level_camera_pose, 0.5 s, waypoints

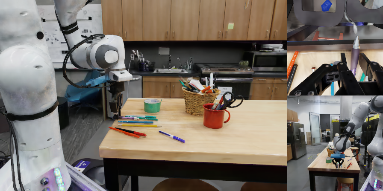R -122 319 816, -1 100 -2, 14 2 99, 26. Camera 337, 0 27 96, 100 1 0
R470580454499600498514502599026

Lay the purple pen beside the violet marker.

R470581455500600500515500599026
